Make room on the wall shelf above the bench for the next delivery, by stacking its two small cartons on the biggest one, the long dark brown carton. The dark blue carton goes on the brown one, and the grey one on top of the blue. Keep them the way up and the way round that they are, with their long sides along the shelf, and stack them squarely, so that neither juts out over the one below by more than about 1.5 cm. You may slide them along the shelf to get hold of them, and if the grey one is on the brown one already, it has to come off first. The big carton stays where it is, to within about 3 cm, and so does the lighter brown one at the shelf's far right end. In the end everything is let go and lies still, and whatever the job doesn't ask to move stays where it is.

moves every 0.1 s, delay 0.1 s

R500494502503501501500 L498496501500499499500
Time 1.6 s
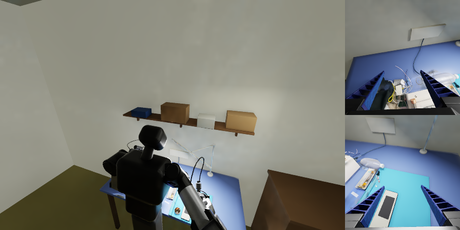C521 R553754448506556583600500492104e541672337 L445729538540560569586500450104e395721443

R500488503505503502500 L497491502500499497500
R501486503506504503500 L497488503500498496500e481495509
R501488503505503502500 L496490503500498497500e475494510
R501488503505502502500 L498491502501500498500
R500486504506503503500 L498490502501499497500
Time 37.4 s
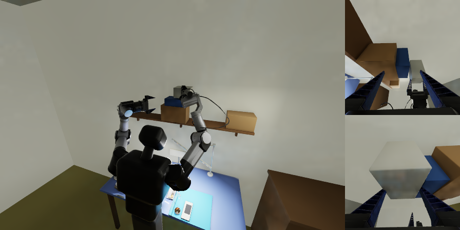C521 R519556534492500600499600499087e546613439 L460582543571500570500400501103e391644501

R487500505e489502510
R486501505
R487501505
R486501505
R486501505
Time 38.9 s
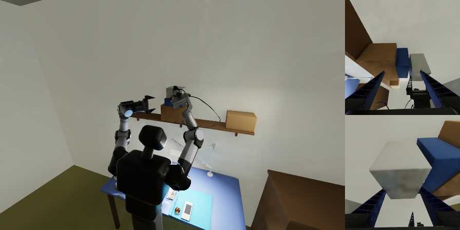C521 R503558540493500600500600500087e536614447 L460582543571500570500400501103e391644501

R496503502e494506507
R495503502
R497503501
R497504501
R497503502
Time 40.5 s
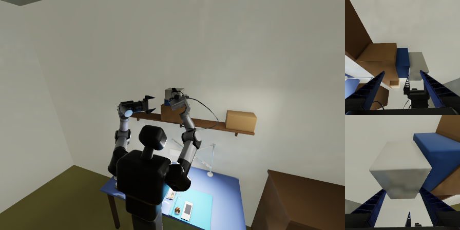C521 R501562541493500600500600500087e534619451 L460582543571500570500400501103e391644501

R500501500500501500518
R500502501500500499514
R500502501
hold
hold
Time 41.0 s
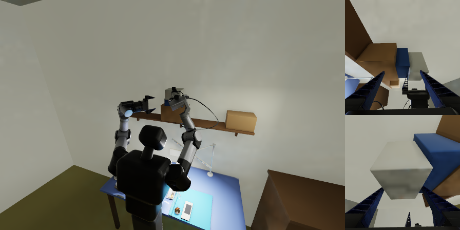C521 R501562541493500600500600500103e534619451 L460582543571500570500400501103e391644501

hold
R498500494
R497500490
R498500490
R498500491
R498499491
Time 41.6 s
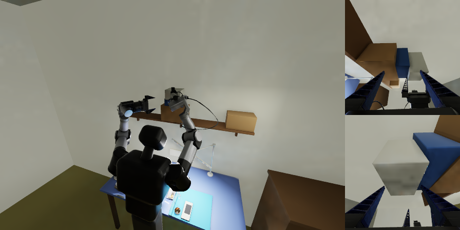C521 R499562537493500600501600500103e534619450 L460582543571500570500400501103e391644501

R498499491
R499499493
R500499497500500501460
R502499500500500501460e496501503
R501499500500500500464e496501503
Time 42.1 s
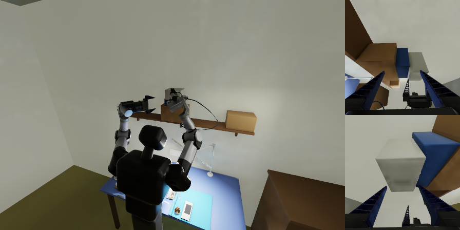C521 R499562534493500600500600500071e535619450 L460582543571500570500400501103e391644501

R500500500500500500483
R501500500500500500494
hold
hold
hold
R501500503
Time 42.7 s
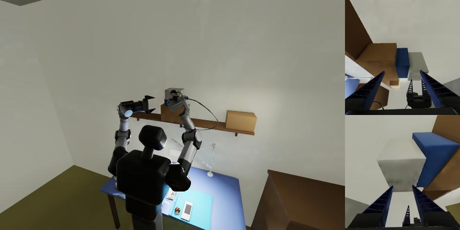C521 R499562534493500600500600500055e534619451 L460582543571500570500400501103e391644501

R502500506
R502500507
R501500506
R500501503
R501501503
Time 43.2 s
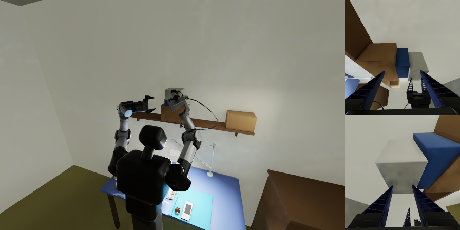C521 R500562537493500600500600500055e534619451 L460582543571500570500400501103e391644501

R501501505
R501501506
R501502505
R501502505
R501501504e494502504
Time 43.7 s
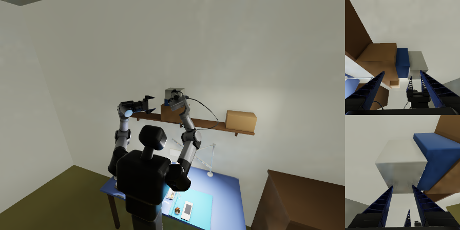C521 R500562539493499600500600501055e533619451 L460582543571500570500400501103e391644501

R501501504e494502504
R501501505
R502501506
R502501505
R501501505
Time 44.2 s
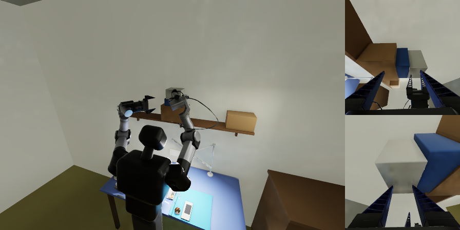C521 R501562541493500600500600500055e532620452 L460582543571500570500400501103e391644501

R500501503
hold
hold
hold
R501501495500500500506
R502501489500500500506
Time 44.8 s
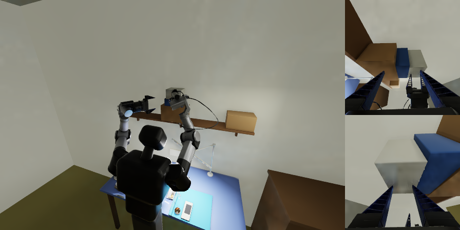C521 R501562541493500600501600500057e532620452 L460582543571500570500400501103e391644501

R503499485500500500505
R503498487
R504499488500500501528
R505500488500500501527
R505500488500500500516
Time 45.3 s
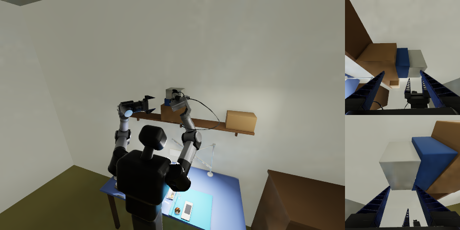C521 R502562535493500600501600500085e535621451 L460582543571500570500400501103e391644501

R505500489
R505500490
R504500491
R504500492
R503500492
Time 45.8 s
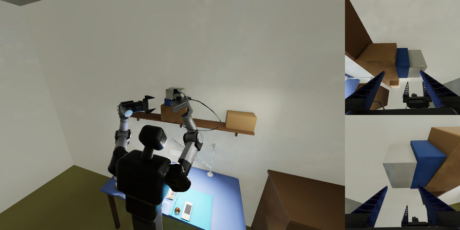C521 R504563530493501600501600499087e537621450 L460582543571500570500400501103e391644501

R503500493
R503499494
R503499496
R502500496501500501517
R502500495501500501517
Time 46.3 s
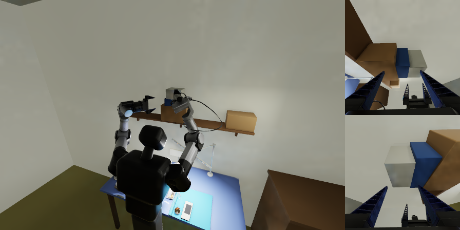C521 R505563528493500600501600500093e539621450 L460582543571500570500400501103e391644501

R503500495500500500510
R504499495
R503500495
R503499494
R503500494
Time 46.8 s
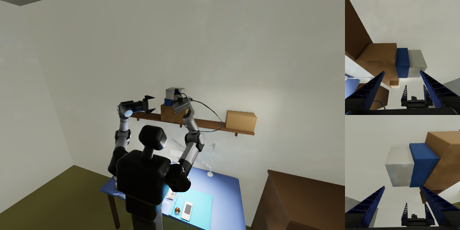C521 R507563526493500600501600500103e540622449 L460582543571500570500400501103e391644501

R503500494
R502500495
R502500495
R502499497
R501499499
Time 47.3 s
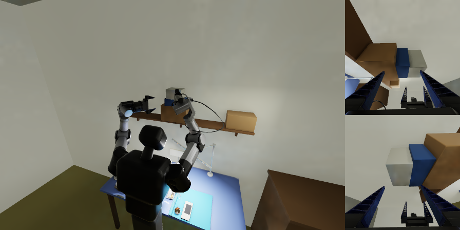C521 R507564524493500600501600500103e541622449 L460582543571500570500400501103e391644501

hold
hold
hold
hold
hold
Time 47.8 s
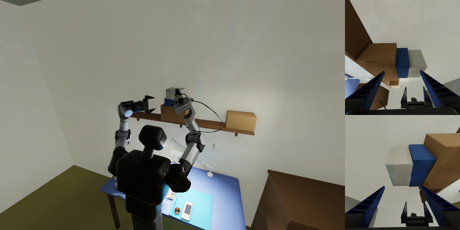C521 R507564524493500600501600500103e541622449 L460582543571500570500400501103e391644501

hold
hold
hold
hold
hold
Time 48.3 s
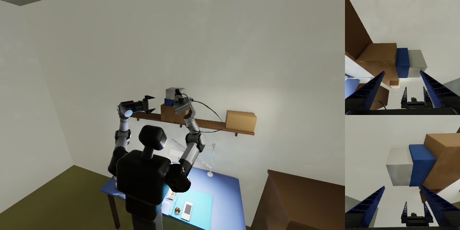C521 R507563524493500600501600500103e541622449 L460582543571500570500400501103e391644501

hold
hold
hold
hold
hold
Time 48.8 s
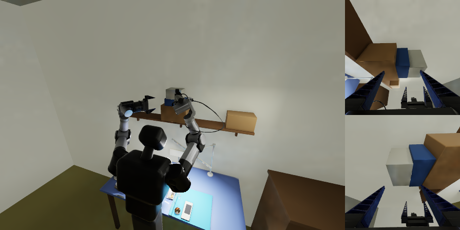C521 R507563524493500600501600500103e541622449 L460582543571500570500400501103e391644501

done
